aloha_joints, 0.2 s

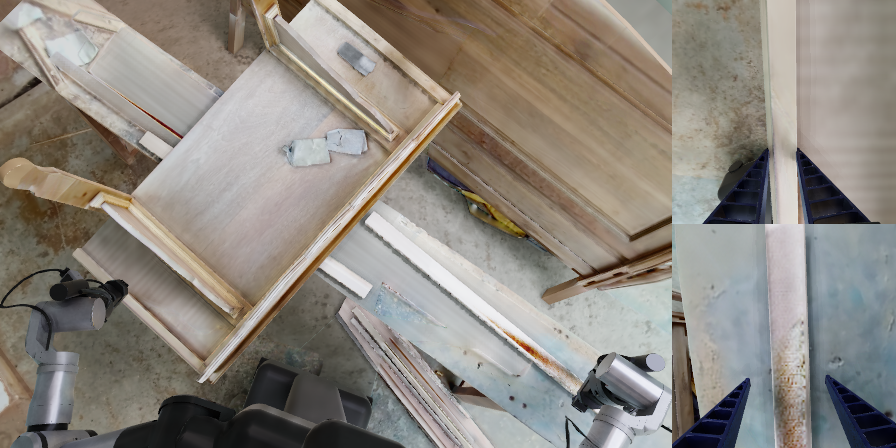R joints -38 -66 24 -44 -58 77 2, 313 -642 49, -12 -32 -94, -94 34 1, 76. L joints 35 52 28 -96 62 65 43, 116 592 4, 15 15 -98, 93 -35 9, 28. Camera 278 97 1220, 18 2 -98, 34 -94 5
[0.620, 0.902, 0.487, -1.670, 1.078, 1.141, 0.757, 0.27, -0.665, -1.155, 0.426, -0.766, -1.006, 1.353, 0.031, 0.73]

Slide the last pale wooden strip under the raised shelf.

[0.617, 0.891, 0.476, -1.668, 1.080, 1.139, 0.757, 0.00, -0.699, -1.105, 0.474, -0.680, -0.932, 1.295, 0.037, 0.71]
